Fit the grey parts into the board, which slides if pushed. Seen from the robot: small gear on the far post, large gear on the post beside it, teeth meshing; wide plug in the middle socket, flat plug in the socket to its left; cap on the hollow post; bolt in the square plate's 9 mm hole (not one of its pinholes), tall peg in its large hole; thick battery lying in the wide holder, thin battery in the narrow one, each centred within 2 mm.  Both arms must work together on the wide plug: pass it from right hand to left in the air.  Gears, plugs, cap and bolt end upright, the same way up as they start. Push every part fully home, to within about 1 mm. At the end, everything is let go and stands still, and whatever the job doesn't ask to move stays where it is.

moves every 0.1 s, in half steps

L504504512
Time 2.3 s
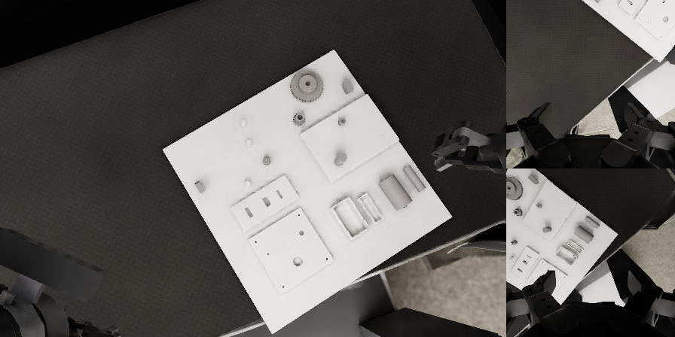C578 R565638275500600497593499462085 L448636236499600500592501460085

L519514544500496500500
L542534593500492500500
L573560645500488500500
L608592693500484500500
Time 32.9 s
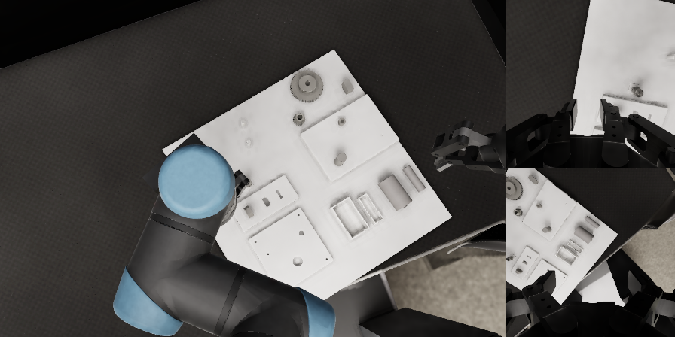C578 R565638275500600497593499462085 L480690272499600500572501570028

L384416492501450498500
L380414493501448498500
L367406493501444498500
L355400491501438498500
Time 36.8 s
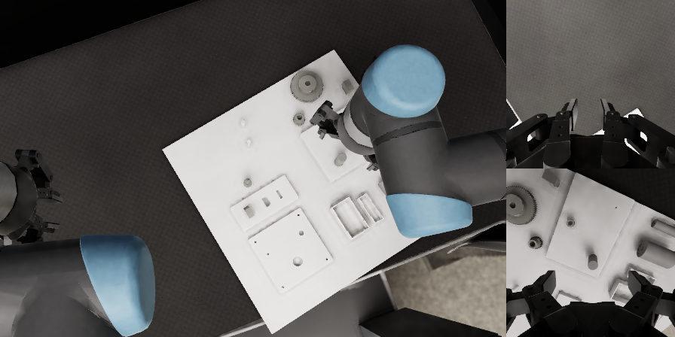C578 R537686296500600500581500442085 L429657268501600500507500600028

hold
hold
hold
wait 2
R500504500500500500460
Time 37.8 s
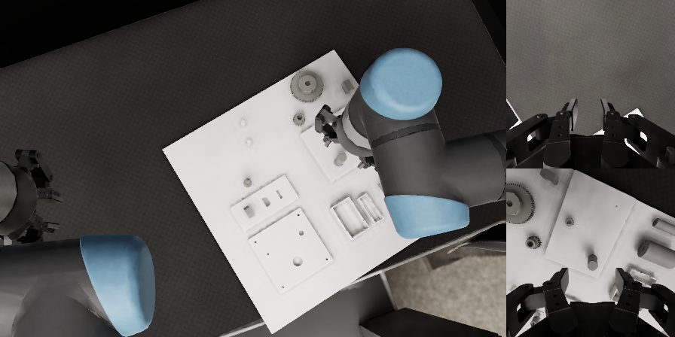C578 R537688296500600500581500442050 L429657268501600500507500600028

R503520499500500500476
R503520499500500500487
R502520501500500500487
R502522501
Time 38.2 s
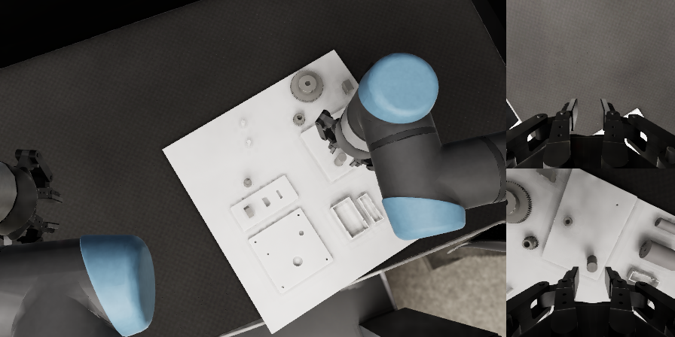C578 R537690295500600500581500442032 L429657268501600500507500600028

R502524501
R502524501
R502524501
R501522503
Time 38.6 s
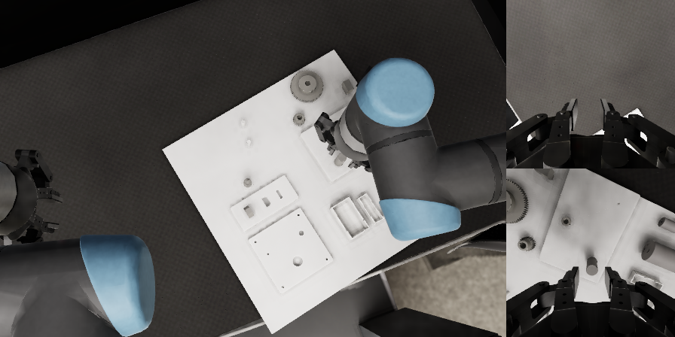C578 R537693295500600500581500442032 L429657268501600500507500600028

R501520503
R501520503
R502518501
R502516501
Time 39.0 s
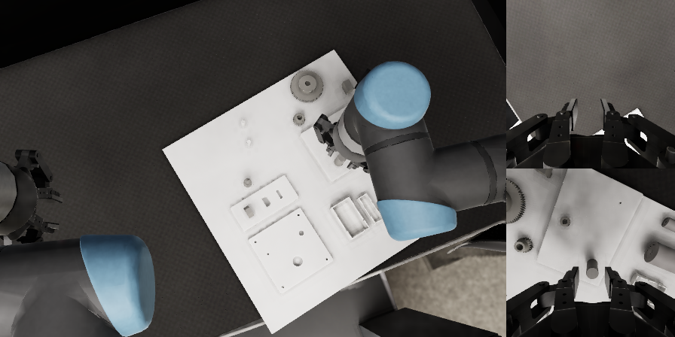C578 R537695295500600500581500442032 L429657268501600500507500600028

R502514501
R502512501
R501510503
R501510503
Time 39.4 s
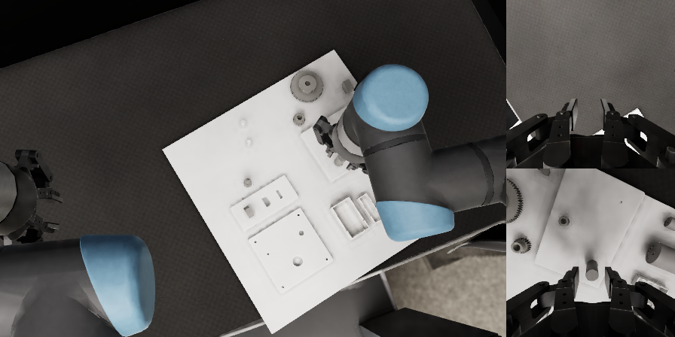C578 R537697295500600500581500442032 L429657268501600500507500600028

R501510503
R502510501
R502510501
R502508501
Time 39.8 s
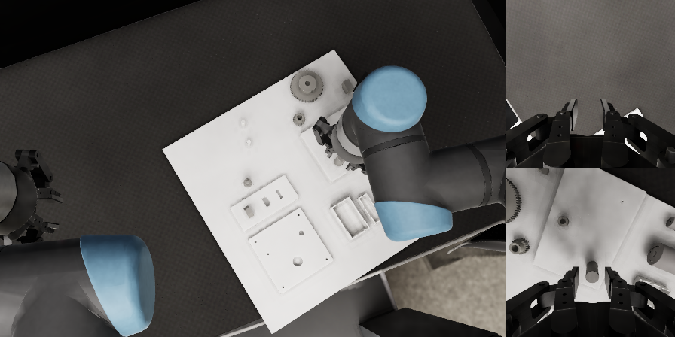C578 R537698295500600500581500442032 L429657268501600500507500600028

R502508501
R501508503
R503508503
R503508503
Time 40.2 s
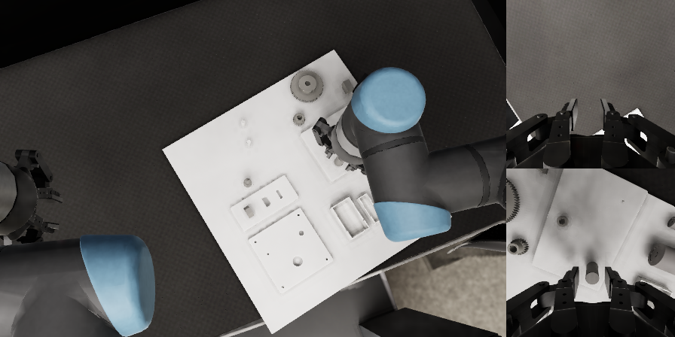C578 R537699295500600500581500442032 L429657268501600500507500600028

R501508503
R502506501
R502504501
hold
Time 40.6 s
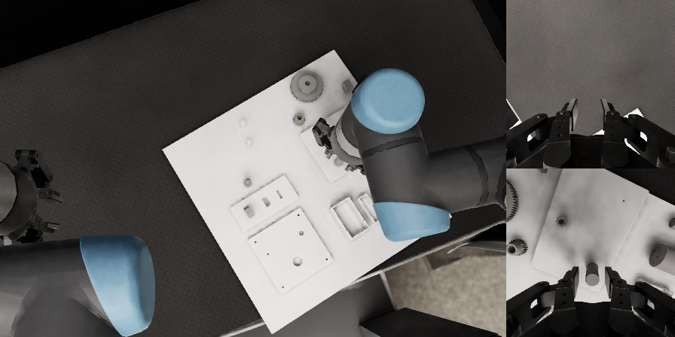C578 R537699295500600500581500442032 L429657268501600500507500600028

hold
hold
R501500503500500500468
R501500503500500500468
R502500501500500500468
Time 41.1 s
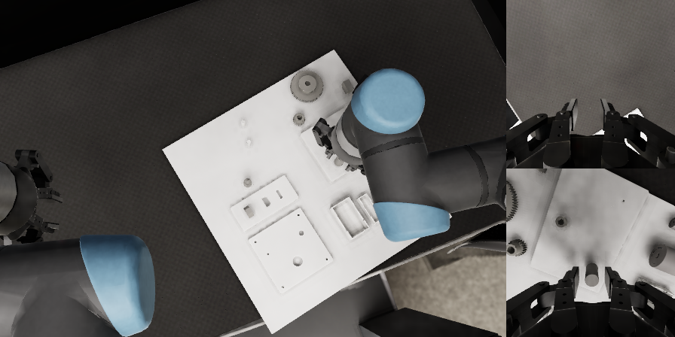C578 R537700295500600500581500442025 L429657268501600500507500600028

hold
R499500502500500500483
R500498500500500500485
R500498500500500500485
R500498500500500500485
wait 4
R500494500
R500488500
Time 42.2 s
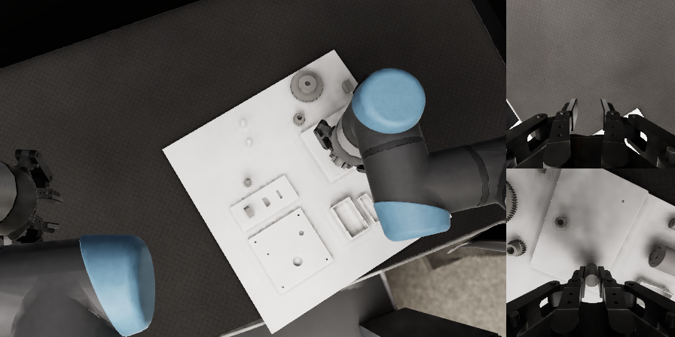C578 R537699295500600500581499442015 L429657268501600500507500600028

R499482502
R499476502
R499470502
R499464502
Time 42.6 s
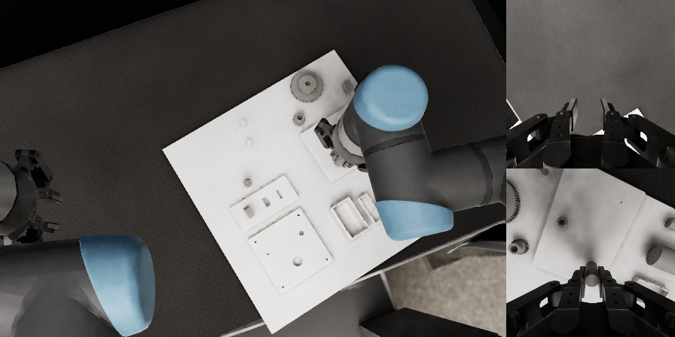C578 R537697295500600499581499442015 L429657268501600500507500600028

R485444470497500495490
R472426440494500492490
R457414409490500486490
R446406386489500483490
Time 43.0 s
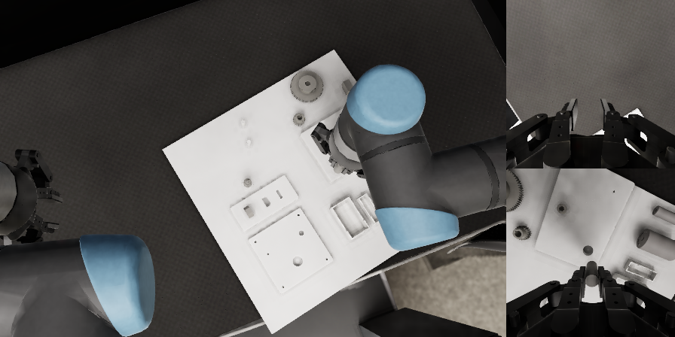C578 R535690289503600497581495442015 L429657268501600500507500600028

R441404374487500481490
R437402367488500479490
R453426397491500484490
R468448428493500489490
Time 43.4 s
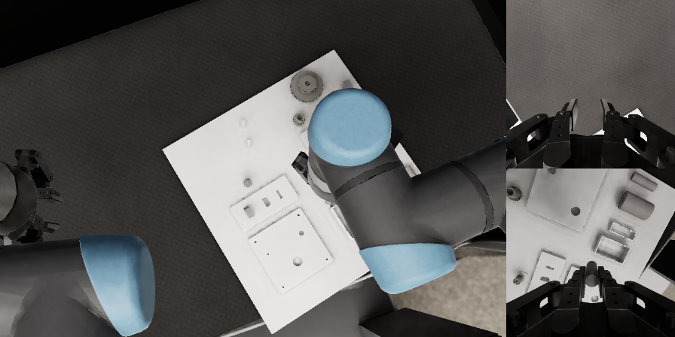C578 R528680276510599492580487442015 L429657268501600500507500600028

R480470459497500495490
R490484480
R494492492
R497494497
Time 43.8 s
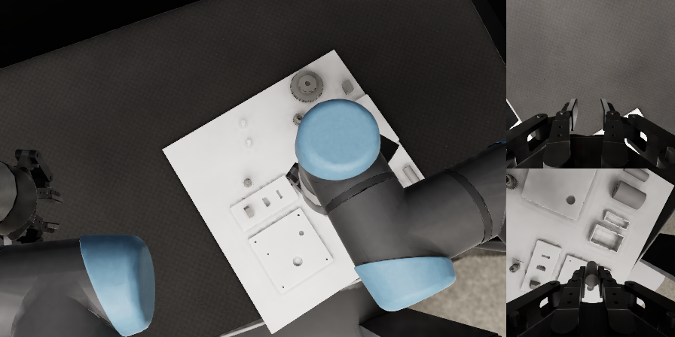C578 R526676271513599490580484442015 L429657268501600500507500600028

R496496499
hold
hold
hold
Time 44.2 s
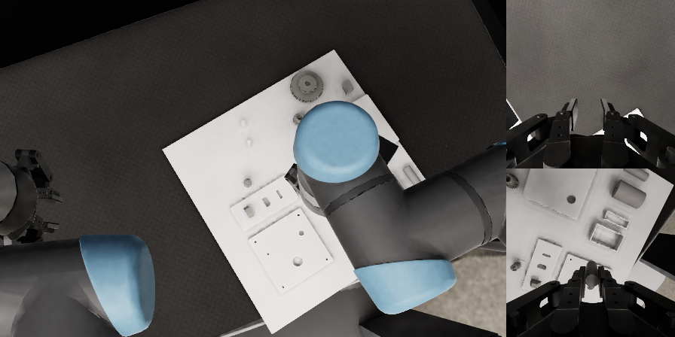C578 R526676271513599491580484442015 L429657268501600500507500600028

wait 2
R486528480
R456584430
R435636374501500498490
R433650355
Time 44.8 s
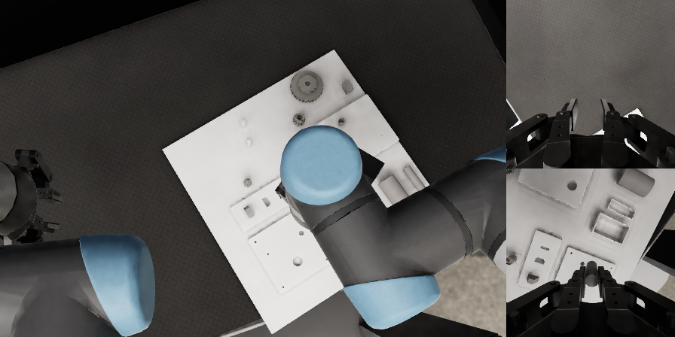C578 R522683265513599492580485442015 L429657268501600500507500600028

R451620378
R471582412
R486546447
R495526471
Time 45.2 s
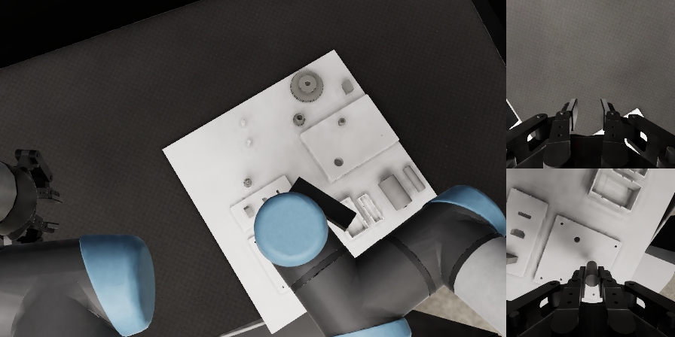C578 R517694253513599492580485442015 L429657268501600500507500600028

R499514485
R501510490
R502508494
R501504496
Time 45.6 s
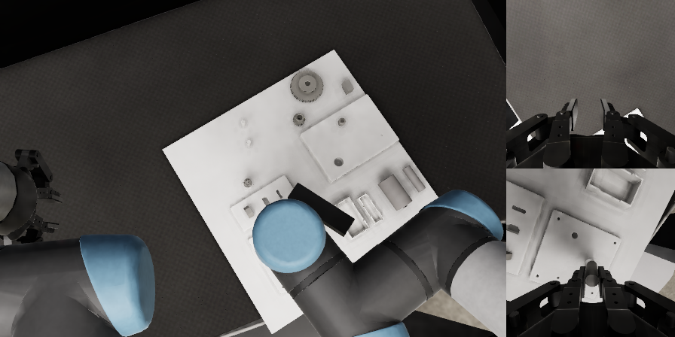C578 R517696252513599492580484442015 L429657268501600500507500600028

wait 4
R501502503
R499506502
R499508502
R499510502
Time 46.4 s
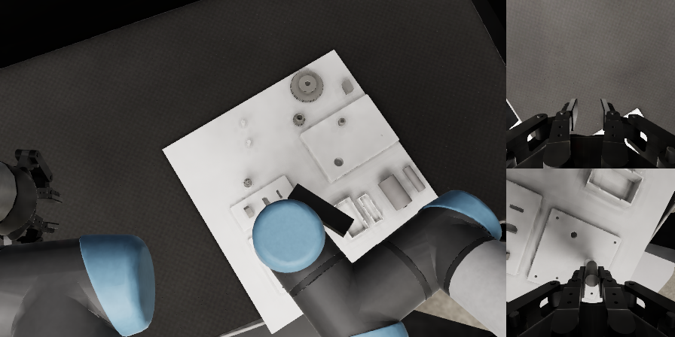C578 R517696252513599491580484442015 L429657268501600500507500600028

R499510502
R501508503
R501506503
R502504501
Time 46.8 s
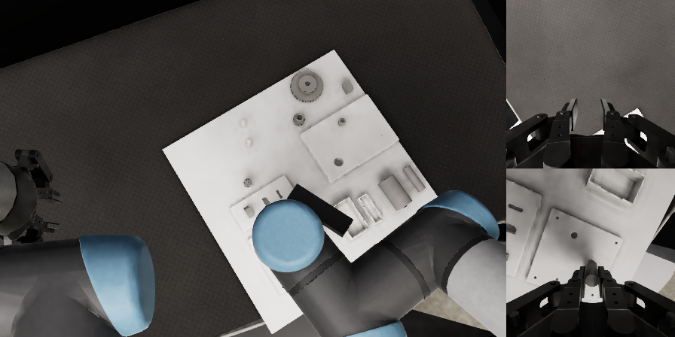C578 R517697252513599491580484442015 L429657268501600500507500600028

hold
R499502502
R497502503
R496502505
R494502504
R496500505503500503490
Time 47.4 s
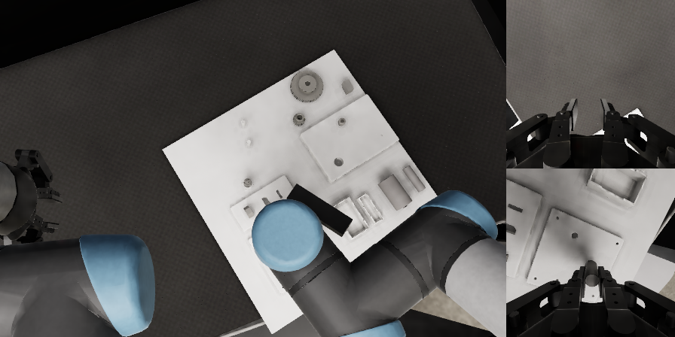C578 R516698252513599491580484442015 L429657268501600500507500600028

R497500501504500506490
R500500500508500509490
R503500499509500511490
R503500499510500514490
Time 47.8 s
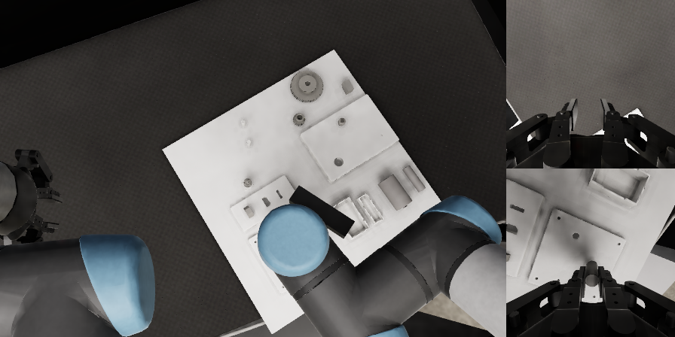C578 R516698252511599493580488442015 L429657268501600500507500600028

R503500497510500514490
R503500497510500514490
R503500497510500514490
R505500497510500514490
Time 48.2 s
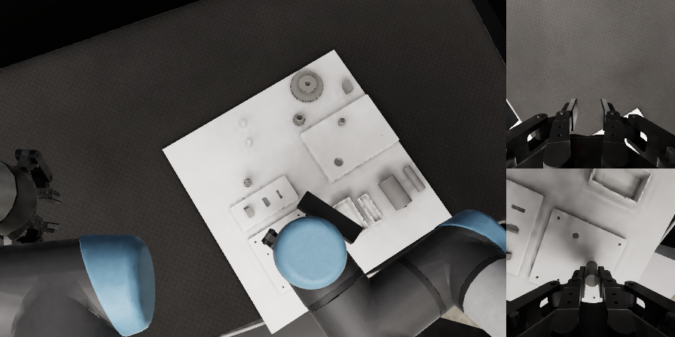C578 R517699252505600497581494442015 L429657268501600500507500600028

R503498499507500511490
R503498499506500508490
hold
hold
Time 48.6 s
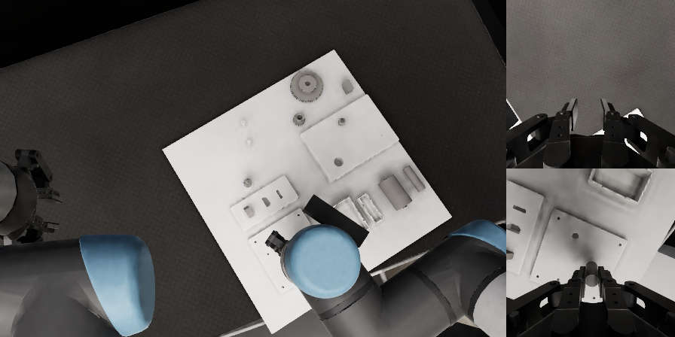C578 R517699251501600500581499442015 L429657268501600500507500600028

hold
hold
hold
hold
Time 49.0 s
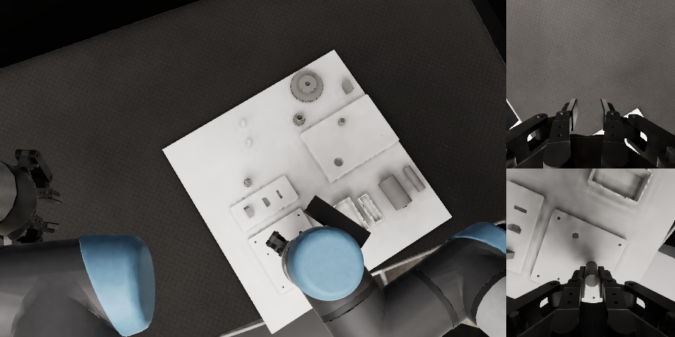C578 R517699251501600500581500442015 L429657268501600500507500600028

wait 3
R499502502
R499506502
R499506502
R499508502
R500504500500500500514
R500502500500500500512
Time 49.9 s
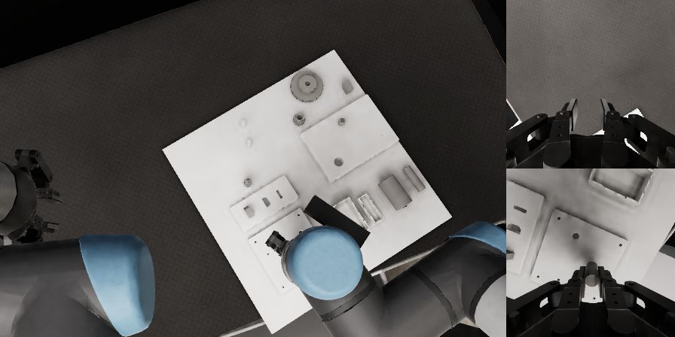C578 R517699251501600500581500442015 L429657268501600500507500600028

R500500500500500500512
R500500500500500500512
R500476500500500500506
R500452500
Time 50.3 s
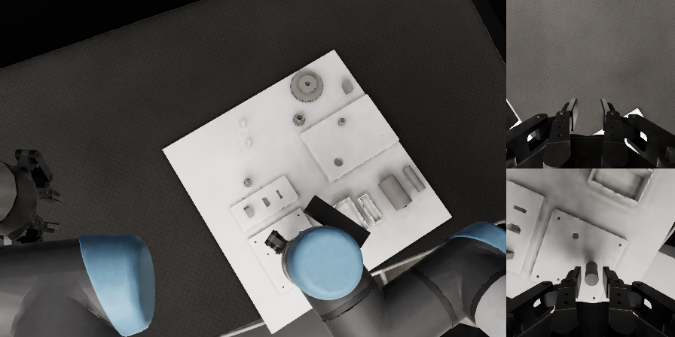C578 R517699251501600500581500442027 L429657268501600500507500600028

R500440513500484500500
R502438526500470500500
R501442540500456500500
R502448551500446500500
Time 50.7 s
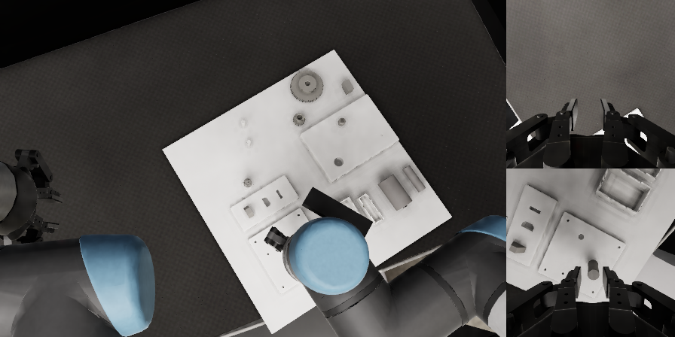C578 R517693253501600500585499448027 L429657268501600500507500600028

R502454556500442500500
R501456559500438500500
R502458562500438500500
R502458562500438500500
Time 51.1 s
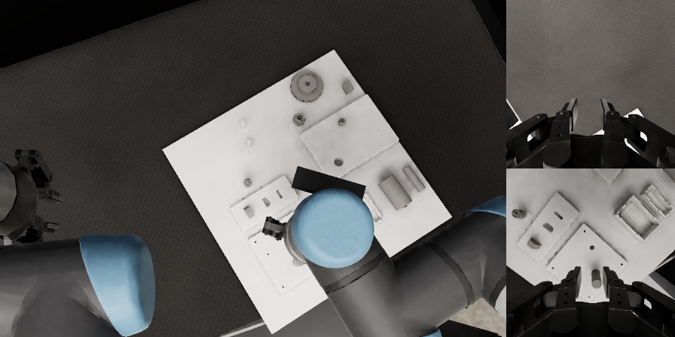C578 R518687260501600500596499473027 L429657268501600500507500600028

R502460562500438500500
R502460562500438500500
R502462562500436500500
R502462564500436500500
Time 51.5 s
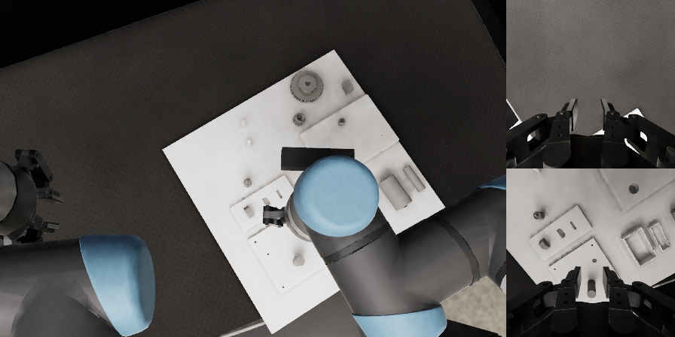C578 R518682267501600500600499499027 L429657268501600500507500600028

R503462565500436500500
R503462565500436500500
R503464565500438500500
R502464562498438499500
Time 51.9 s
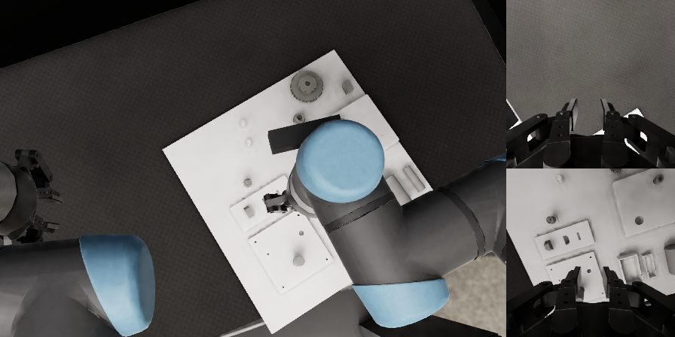C578 R518677275501600500597499525027 L429657268501600500507500600028

R502464562498438499500
R502464562498436499500
R502464564499436502500
R502464564499436502500
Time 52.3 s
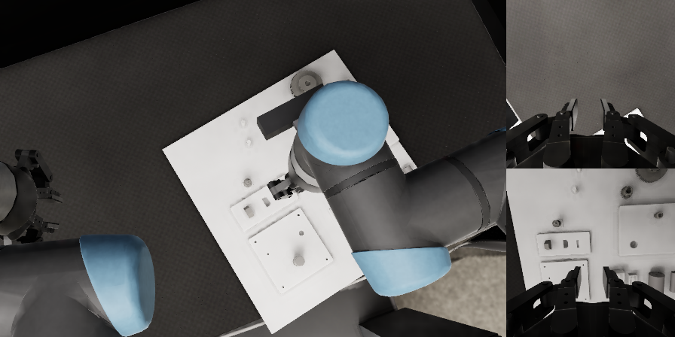C578 R519673282501600500587499550027 L429657268501600500507500600028

R502472549499452502500
R501482534500468500500
R502490520500482500500
R501496511500492500500
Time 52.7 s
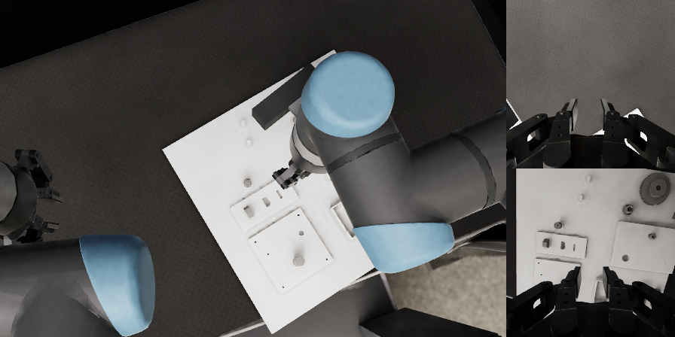C578 R519670287500600500578500563027 L429657268501600500507500600028

R500498506
R501500504
hold
hold
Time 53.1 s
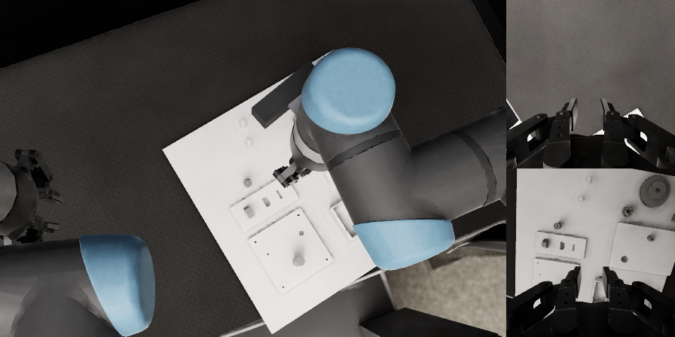C578 R519670287500600500577500564027 L429657268501600500507500600028

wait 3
R498514518
R496552566
R496604623
R502656670
R503636647
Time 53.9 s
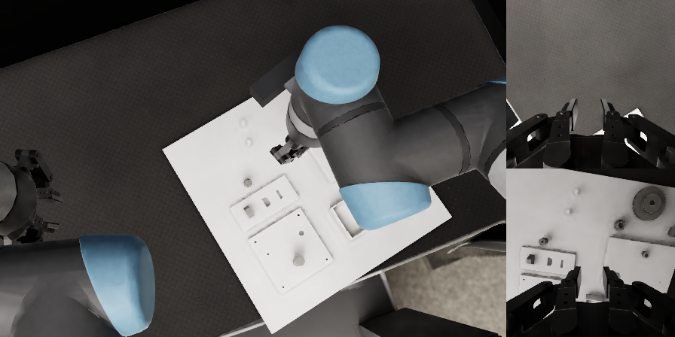C578 R518677296500600500577500564027 L429657268501600500507500600028

R509652647
R511632616
R510598582
R507564553
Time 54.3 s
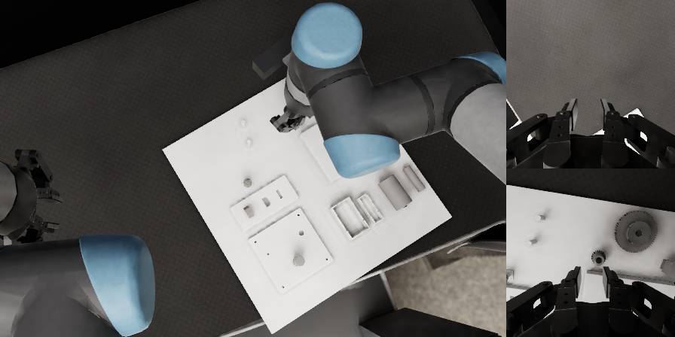C578 R519695313500600500577500564027 L429657268501600500507500600028

R505536529
R502516513
R502508507
R501502504
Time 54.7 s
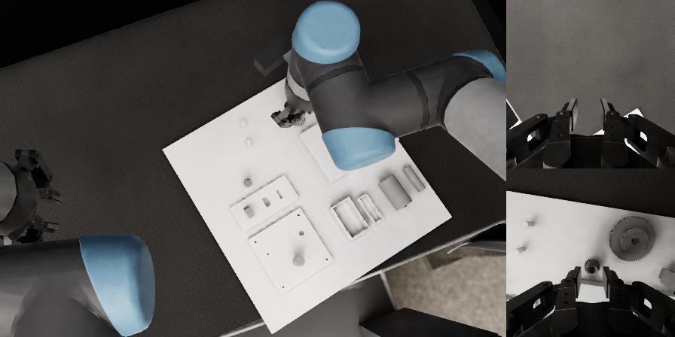C578 R520699316500600500577500564027 L429657268501600500507500600028

R499500502
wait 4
R501508498
R501524498
R501532498
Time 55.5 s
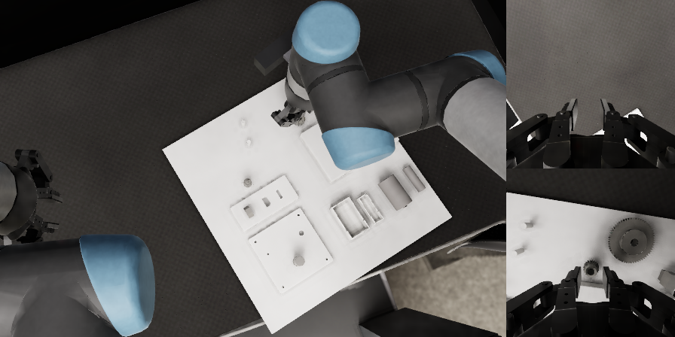C578 R520700317500600500577500564027 L429657268501600500507500600028

R501530496
R501524496
R501516496
R501510496
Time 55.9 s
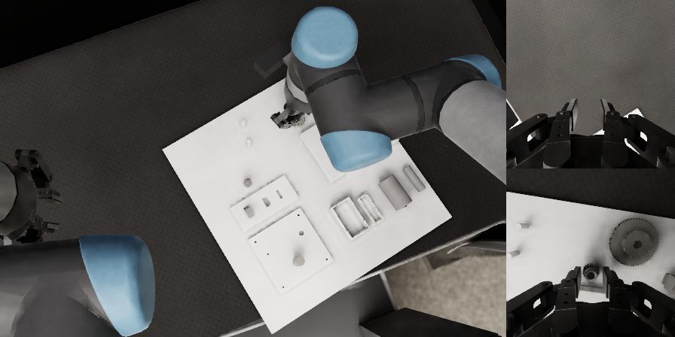C578 R520702317500600500577500564027 L429657268501600500507500600028

R501508496
R501506496
R501504496
R501504496
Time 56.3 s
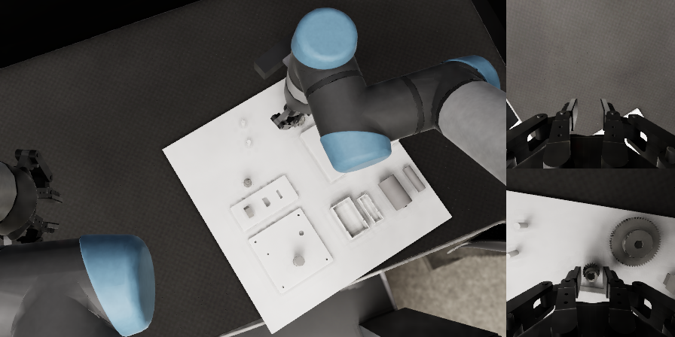C578 R520703317500600500577500564027 L429657268501600500507500600028

hold
hold
hold
hold
hold
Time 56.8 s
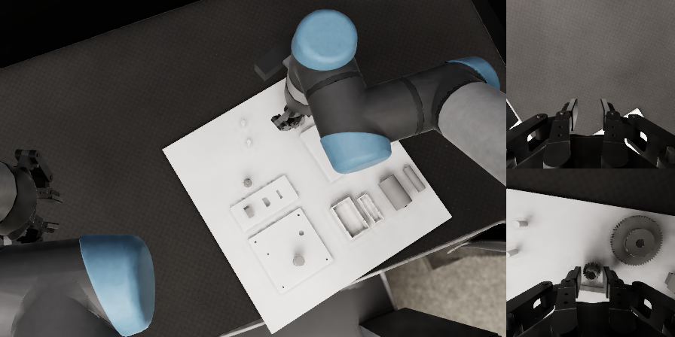C578 R520703316500600500577500564027 L429657268501600500507500600028

R499498502500500500473
R499498502500500500473
R499498502500500500473
hold
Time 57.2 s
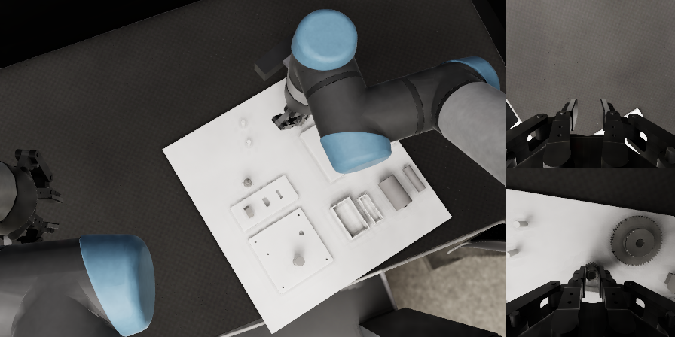C578 R520703316500600500577500564014 L429657268501600500507500600028

R500498500500500500486
R500498500500500500486
R500498500500500500486
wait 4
R499494502
R499490502
R473468499507500504490
R447446495515500511490
R418432491521500518490
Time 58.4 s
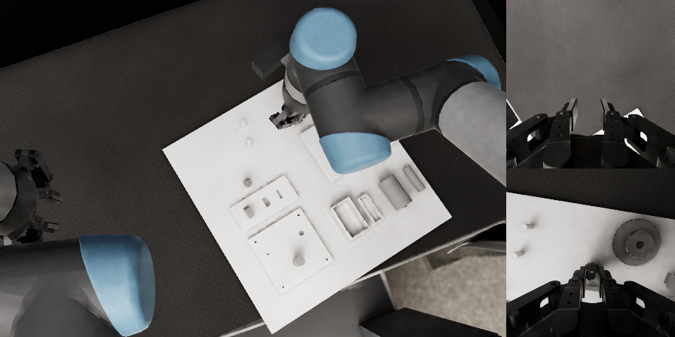C578 R518700316499600502577500564014 L429657268501600500507500600028

R398424489526500522490
R415440490521498518490
R438458490515498511490
R463476492508500507490
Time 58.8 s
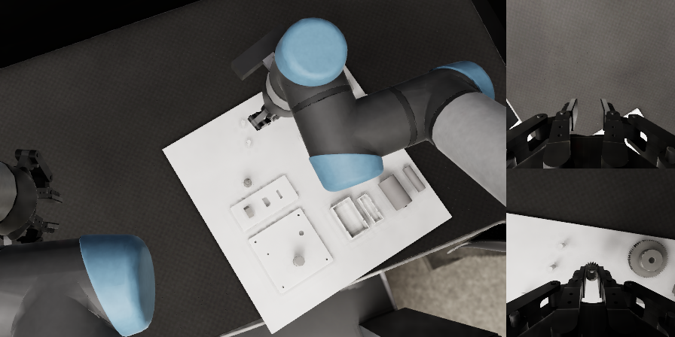C578 R508693316491599511577500564014 L429657268501600500507500600028

R481488494
R489494496
R495498496
R497500497
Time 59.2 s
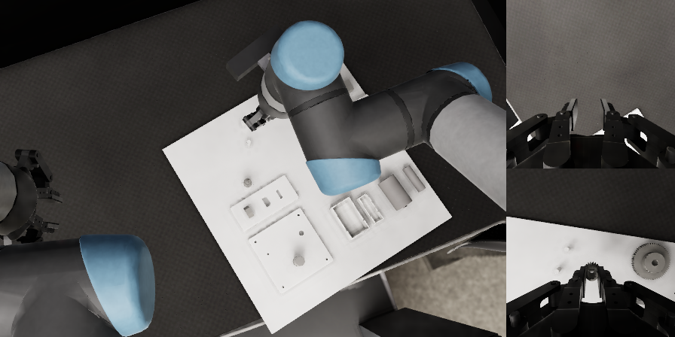C578 R506692315490599512577500564014 L429657268501600500507500600028

hold
hold
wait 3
R477510499
R435530493502498501490
